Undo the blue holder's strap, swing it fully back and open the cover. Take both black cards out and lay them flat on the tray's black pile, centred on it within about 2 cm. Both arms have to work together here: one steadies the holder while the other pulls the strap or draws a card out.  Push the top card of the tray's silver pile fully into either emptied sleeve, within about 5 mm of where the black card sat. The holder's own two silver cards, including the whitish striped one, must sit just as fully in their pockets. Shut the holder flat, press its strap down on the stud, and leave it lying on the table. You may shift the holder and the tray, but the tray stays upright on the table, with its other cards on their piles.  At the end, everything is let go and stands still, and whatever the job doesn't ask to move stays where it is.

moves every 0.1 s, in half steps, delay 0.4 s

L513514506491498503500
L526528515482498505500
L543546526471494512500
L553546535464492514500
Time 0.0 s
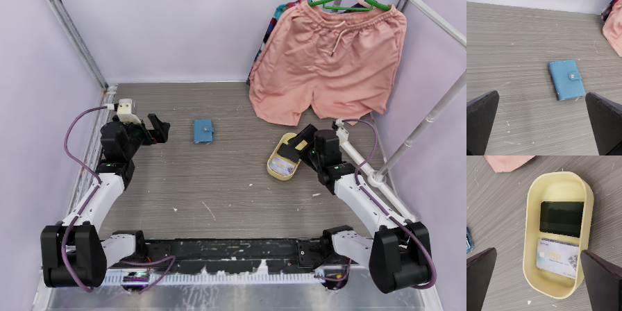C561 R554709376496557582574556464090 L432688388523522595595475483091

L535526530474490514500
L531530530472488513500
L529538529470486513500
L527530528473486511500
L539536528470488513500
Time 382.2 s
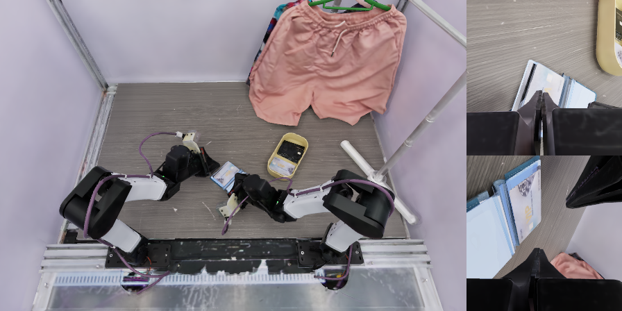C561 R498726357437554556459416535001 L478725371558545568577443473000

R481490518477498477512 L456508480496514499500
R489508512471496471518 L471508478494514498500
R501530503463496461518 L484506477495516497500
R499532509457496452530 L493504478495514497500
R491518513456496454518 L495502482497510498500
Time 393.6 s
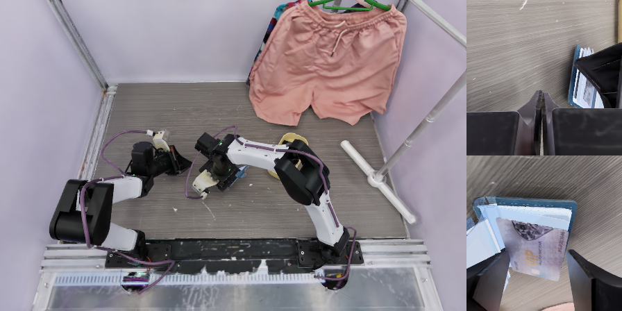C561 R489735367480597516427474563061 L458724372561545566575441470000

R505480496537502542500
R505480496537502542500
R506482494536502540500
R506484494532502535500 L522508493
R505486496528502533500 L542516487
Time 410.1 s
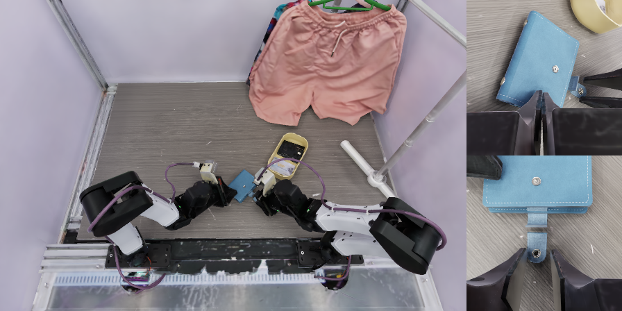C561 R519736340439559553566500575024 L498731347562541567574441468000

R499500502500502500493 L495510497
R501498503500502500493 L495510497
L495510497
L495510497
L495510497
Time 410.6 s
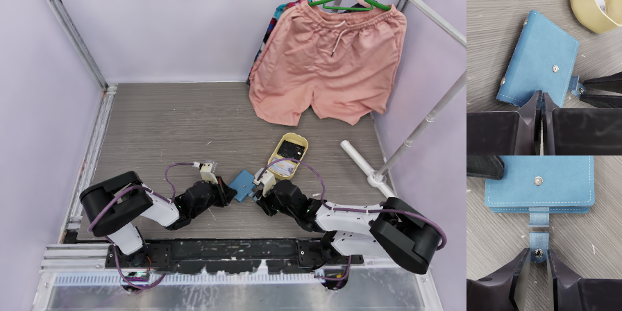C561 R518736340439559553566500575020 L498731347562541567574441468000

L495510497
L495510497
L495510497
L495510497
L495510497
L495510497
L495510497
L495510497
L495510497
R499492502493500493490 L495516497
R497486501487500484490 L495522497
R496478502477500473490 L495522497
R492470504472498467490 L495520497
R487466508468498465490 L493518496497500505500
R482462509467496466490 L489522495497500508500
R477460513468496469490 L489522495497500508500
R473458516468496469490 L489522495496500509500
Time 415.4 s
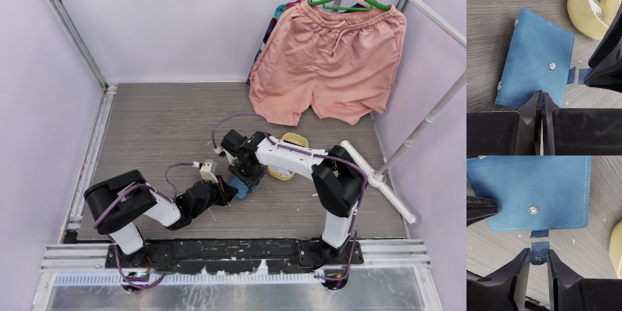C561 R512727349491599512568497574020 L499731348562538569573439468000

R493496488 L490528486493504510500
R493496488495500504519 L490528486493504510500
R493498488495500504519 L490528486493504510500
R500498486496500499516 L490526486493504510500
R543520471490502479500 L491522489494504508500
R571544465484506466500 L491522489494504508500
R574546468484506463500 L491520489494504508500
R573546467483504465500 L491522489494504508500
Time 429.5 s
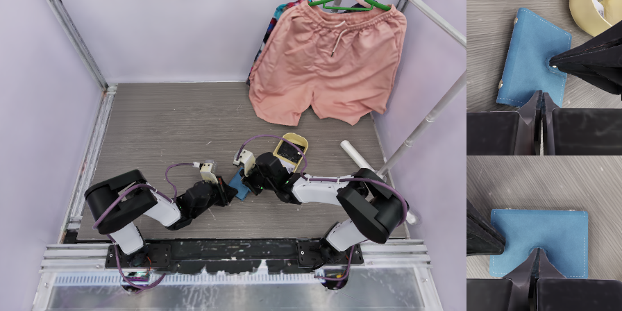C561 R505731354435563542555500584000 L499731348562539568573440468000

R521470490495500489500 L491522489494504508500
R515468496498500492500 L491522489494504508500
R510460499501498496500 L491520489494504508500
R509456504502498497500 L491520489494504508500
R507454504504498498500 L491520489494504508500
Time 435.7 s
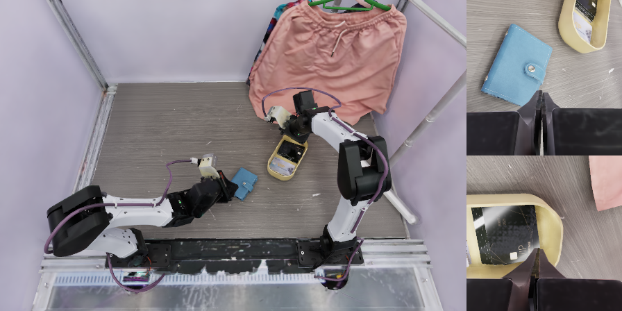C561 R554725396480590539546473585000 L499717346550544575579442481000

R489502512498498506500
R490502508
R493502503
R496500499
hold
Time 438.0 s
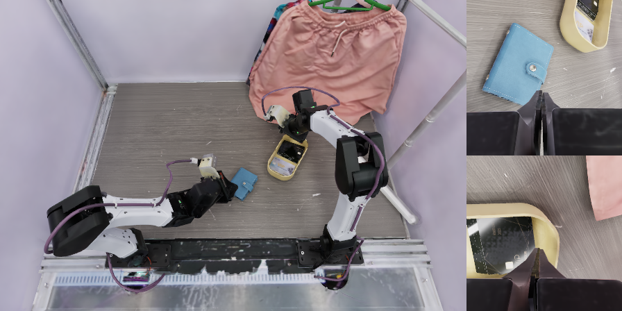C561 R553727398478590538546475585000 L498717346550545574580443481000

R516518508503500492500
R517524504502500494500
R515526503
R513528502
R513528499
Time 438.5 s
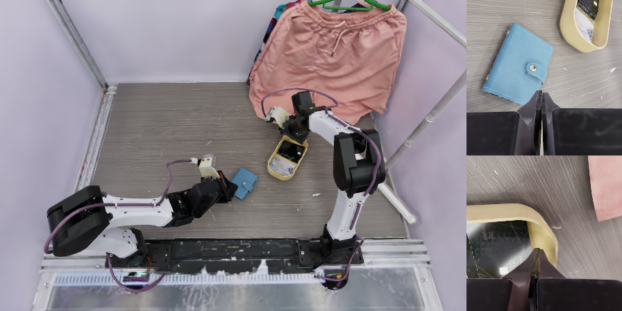C561 R555730399482591538546474585000 L498717346550545574580443481000

R512532496
R513528494499498494500
R513524494
R513518494
R513516494
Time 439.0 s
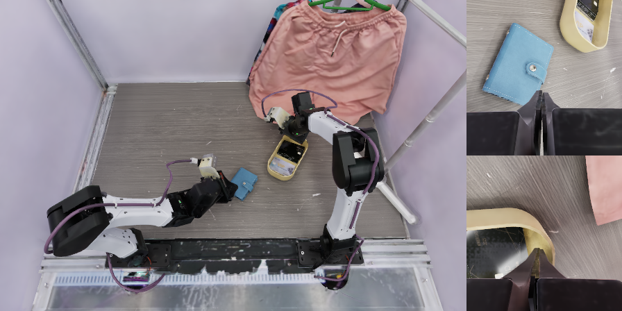C561 R555733400482591538547473584000 L498717346550545574580443481000

R513516494
R513516494
R512514493
R507510497
R503504499
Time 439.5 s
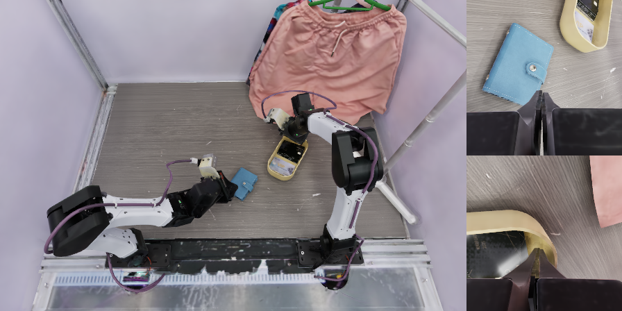C561 R555734400482591538547474584000 L498717346550545574580443481000

hold
hold
hold
hold
R498500496
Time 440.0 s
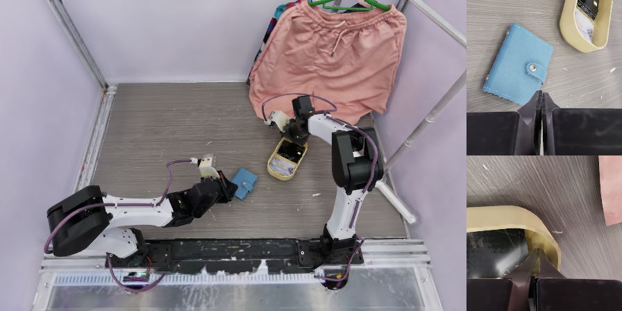C561 R557736399484591538545473585000 L498717346550545574580443481000

R496500492
R494500491
R492496490
R489494491
R489494488
R490494486
R488494482
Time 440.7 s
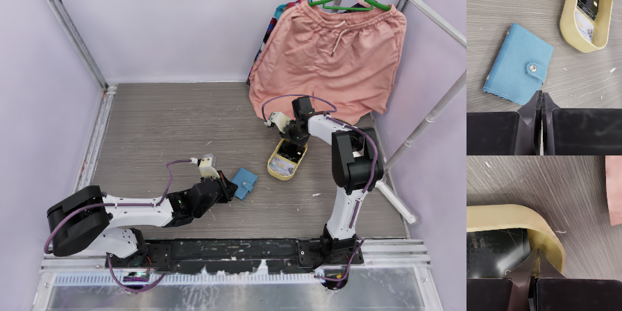C561 R557736399484591537545473585000 L498717346550545574580443481000

R487492479
R487494477
R487494477
R487494477
R487494477495502504500
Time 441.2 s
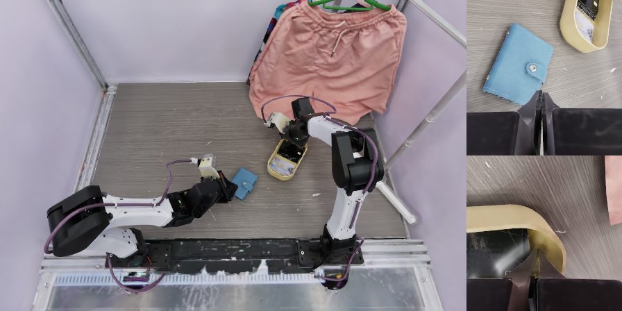C561 R557736399485591539545471585000 L498717346550545574580443481000

R487494477495502504500
R487494479495502504500
R493494486
R496494495
R500494500
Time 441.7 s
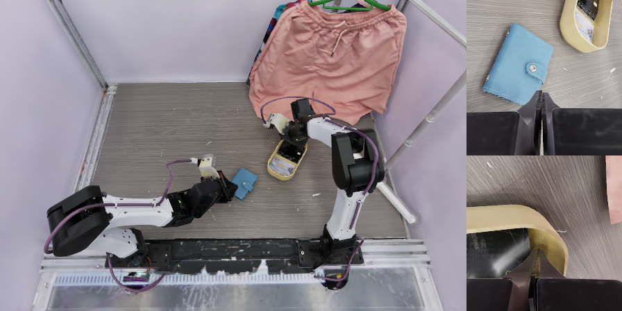C561 R557736398486590540545470584000 L498717346550545574580443481000

R499494504
R498492506
R500492507
R500494507
R502494508
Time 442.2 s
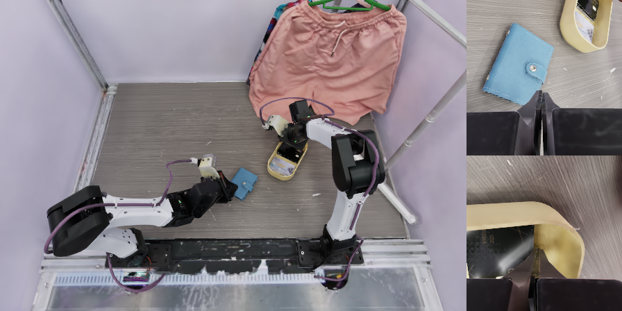C561 R555736395485592537546473585000 L498717346550545574580443481000

R499494509
R499494509
R499494509
R502478511 L494482491500500500518
R503464514 L486464481500500500518
R501444513 L478440468500498500540
R498428513 L473424461500498500528
R493404507 L471434457498498503538
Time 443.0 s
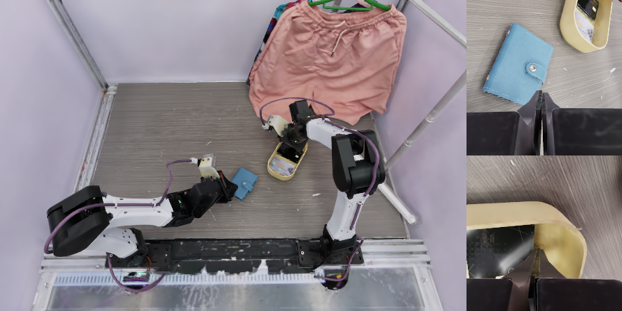C561 R555736394484592537546474585000 L498717346549545574580443481001

R491390496 L466456461494498508521
R485394476497498505529 L467488471494498513521
R484410463490498508529 L472506477493498514509
R482434455486498510524 L479514484493498514506
R482456455482500512531 L486514488493498510500
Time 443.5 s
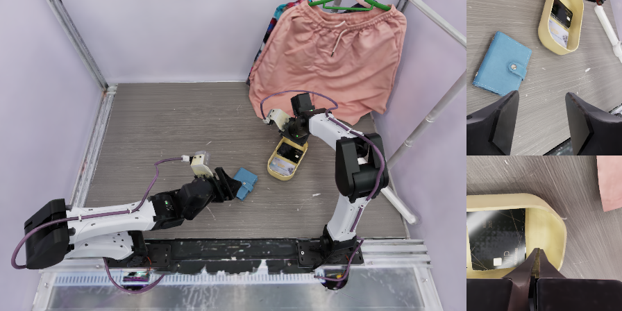C561 R555726395484591539546472584000 L496701341552539576576439479055

R483468460483500511529 L493508493496498507500
R483472467485500512520 L494508494
R485472476491500511500 L496506495
R486472481493500510500 L498504496
R489476488497500508500 L499504497
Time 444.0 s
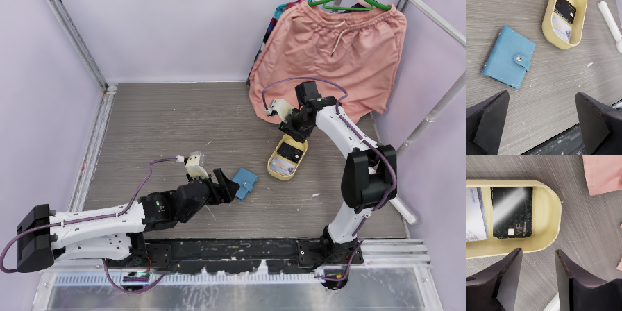C561 R553711389479591535547478586056 L492699338550543575579442481069

R488476492497500508513
R489476495497500508513
R489476495496500507509
R489476495498500506500
R491480496
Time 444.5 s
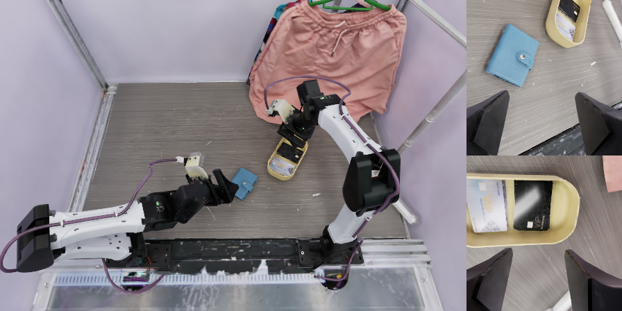C561 R551708385475592530547484587059 L492700338549544575580443481069

R493484500
R494486501
R495490504
R495492504
R494490506
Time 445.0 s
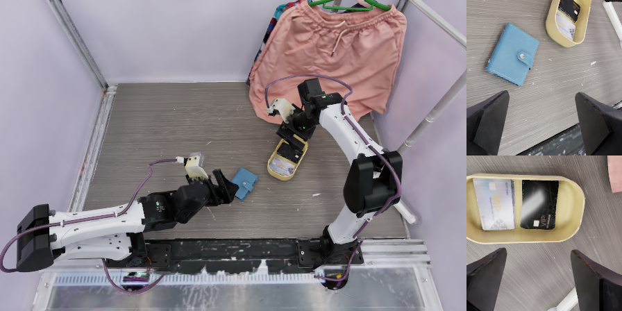C561 R550706383472592529547487587070 L492700337549544575580443482069

R494492506
R496494507
hold
R498506499
R500506500
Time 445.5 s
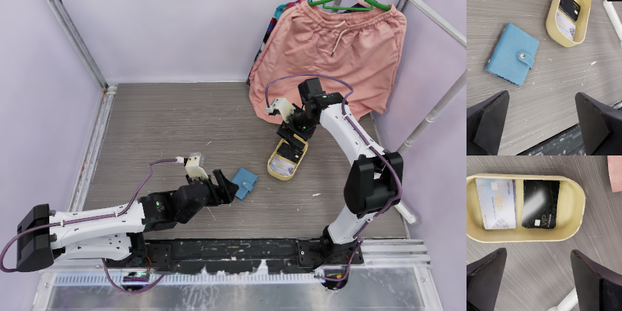C561 R550705383472591529548487587070 L492700337549544575580443482069

R500506500
R500506500
R500506500
R500506500
R500506500
R500506500
R500506500
R500506500
R500506500
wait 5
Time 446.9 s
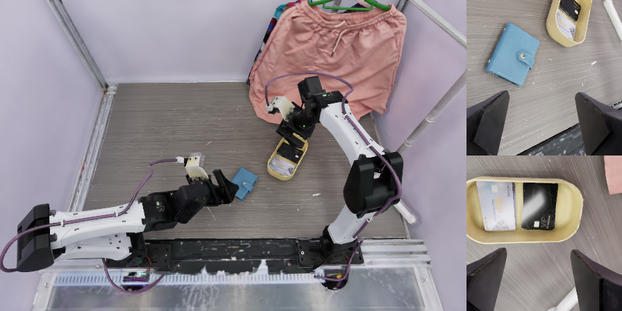C561 R550704384471591529548487587070 L492700338549544575580443482069

hold
hold
hold
hold
hold
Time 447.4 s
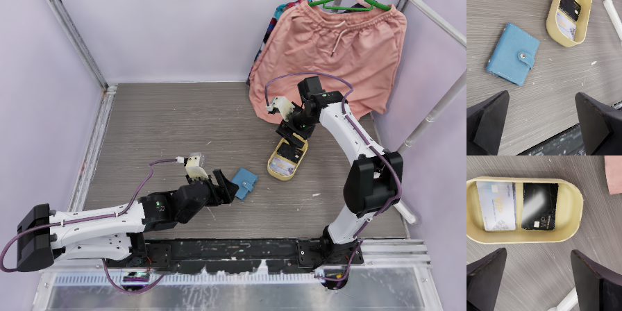C561 R550705384471591529548487587070 L492700338549544575580443482069

done
